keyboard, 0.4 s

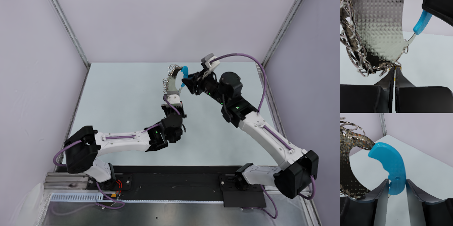R 63 593 522, -70 2 72, 72 6 70, 27. L 21 685 481, 6 0 100, 98 -17 -6, 2. Camera 952, -1 85 52, 100 1 0

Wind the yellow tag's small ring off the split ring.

R> d5 f4 w3 k3 e1 j4 x27 L> r2 k1 e1 l14 x2
